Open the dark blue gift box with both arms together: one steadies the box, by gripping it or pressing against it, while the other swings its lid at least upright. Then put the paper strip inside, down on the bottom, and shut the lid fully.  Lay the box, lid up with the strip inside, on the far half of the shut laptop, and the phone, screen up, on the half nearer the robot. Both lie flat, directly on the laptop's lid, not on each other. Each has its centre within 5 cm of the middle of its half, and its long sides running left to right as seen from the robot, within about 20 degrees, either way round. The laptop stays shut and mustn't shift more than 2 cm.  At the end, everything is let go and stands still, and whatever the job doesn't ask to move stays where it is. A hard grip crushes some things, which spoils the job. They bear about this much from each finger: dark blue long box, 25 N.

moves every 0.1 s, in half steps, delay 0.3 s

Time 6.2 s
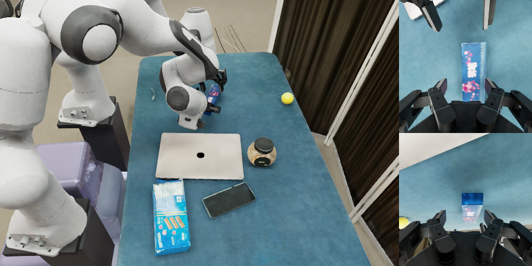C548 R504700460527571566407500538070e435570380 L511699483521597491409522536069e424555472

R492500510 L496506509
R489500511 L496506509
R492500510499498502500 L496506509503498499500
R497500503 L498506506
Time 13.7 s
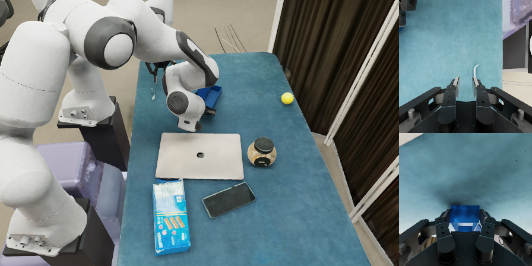C548 R503712468526571565407500537052e439580389 L454699500491594468402486489024e398549477

L489502500496496500500
L487502501497496501500
L487502501496494500500
L488502502497494501500
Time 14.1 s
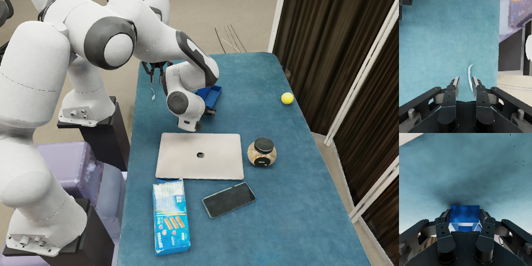C548 R503712468526571565407500537052e439580389 L450700500491593465402484484024e398549478

L494502500
hold
hold
hold
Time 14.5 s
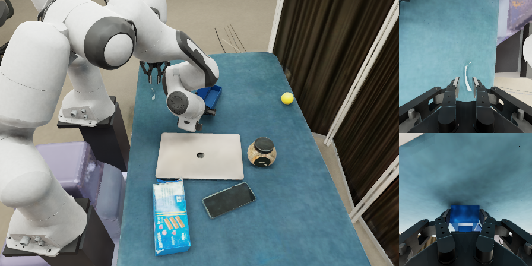C548 R503712468526571565407500537052e439580389 L448701501491593463403483481024e398549479

L499518493
L496536488
L498546484
L500542485
L502526490
L500518494
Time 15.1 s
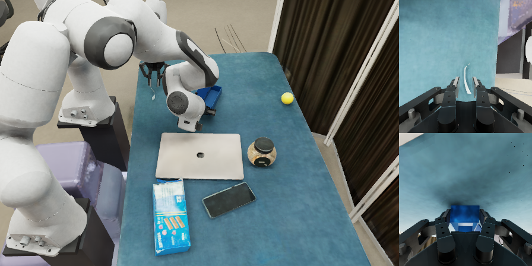C548 R503712468526571565407500537052e439580389 L447706499490593463403483481024e403550480

L501506498499498497476
L503502499499498497476
L502500501500500500479
L500500500500500500489
